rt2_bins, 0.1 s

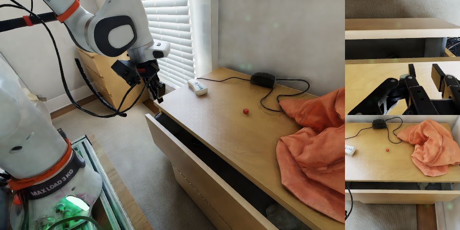R 367 109 93, 9 5 -99, 3 100 5, 30. Camera 123 -396 432, 40 68 -61, 79 -60 -16

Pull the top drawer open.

0 129 127 114 129 128 128 169
